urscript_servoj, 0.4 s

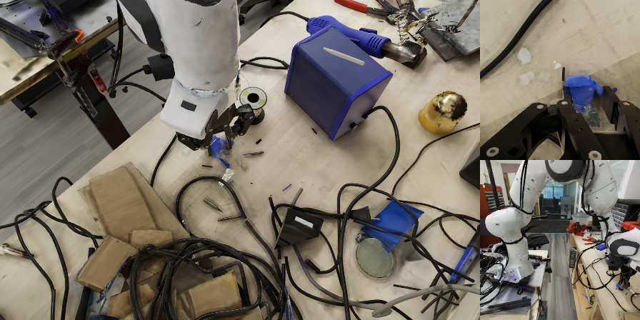R joints -13 34 2 -115 -2 151 19, 592 -107 14, 0 1 -100, 48 88 1, 36. Camera 824 -305 555, -30 33 -89, 75 66 0
servoj([-0.2208, 0.6016, 0.0402, -2.0081, -0.0318, 2.6341, 0.3308])
rq_move(151)

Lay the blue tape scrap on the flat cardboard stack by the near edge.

servoj([-0.2136, 0.5462, 0.0462, -2.0173, -0.0335, 2.5792, 0.3446])
rq_move(255)
